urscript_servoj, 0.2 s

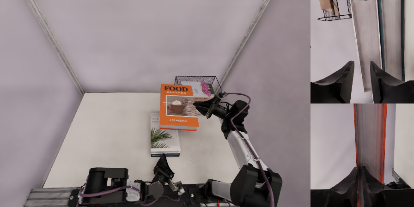R joints -16 77 54 22 -69 90, 352 -229 331, 61 79 0, 0 0 -100, 7. L joints -89 116 38 67 -54 84, 169 -77 83, 82 -55 -15, -10 12 -99, 28. Camera -68 1 836, 64 -4 -77, -2 -100 3
servoj([-0.2761, 1.3492, 0.9494, 0.3894, -1.1956, 1.5756]) # right
rq_move(236) # right
servoj([-1.5512, 2.0286, 0.6672, 1.1754, -0.9496, 1.4657]) # left
rq_move(173) # left

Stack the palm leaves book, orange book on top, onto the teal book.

rq_move(250) # right
servoj([-1.5690, 1.8775, 0.6849, 0.9943, -0.9871, 1.4269]) # left
rq_move(172) # left
